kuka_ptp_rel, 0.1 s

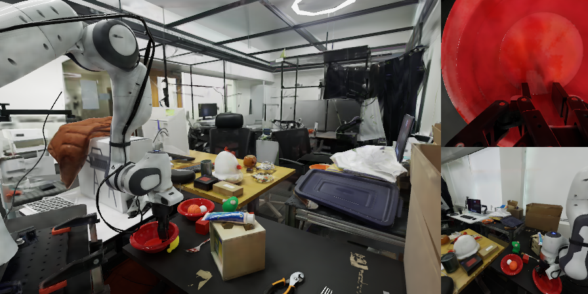R joints 21 55 -1 -128 -1 184 46, 431 160 21, 1 0 -100, 43 90 0, 30. Camera 205 -571 519, 55 82 -19, 83 -56 -2

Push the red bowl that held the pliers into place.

PTP_REL {A1 -0.02, A2 0.04, A3 -0.01, A4 -0.02, A5 -0.10, A6 0.05, A7 0.09}
GRIP(30.6)
